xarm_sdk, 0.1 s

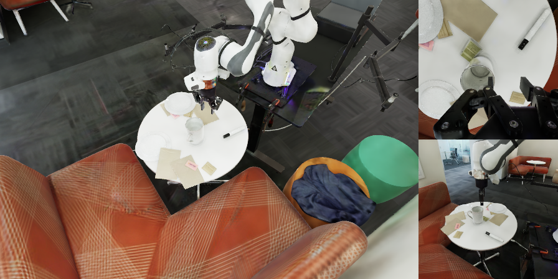R 543 -71 220, -2 -1 -100, -21 98 0, 45. Camera 1084 396 1027, -43 -36 -83, -64 77 -1
arm.set_servo_cartesian([542.6, -71.0, 219.9, -179.9, -0.9, -168.0])
arm.set_gripper_position(450)

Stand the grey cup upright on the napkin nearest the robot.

arm.set_servo_cartesian([563.1, -77.3, 206.7, -180.3, -0.2, -167.4])
arm.set_gripper_position(454)
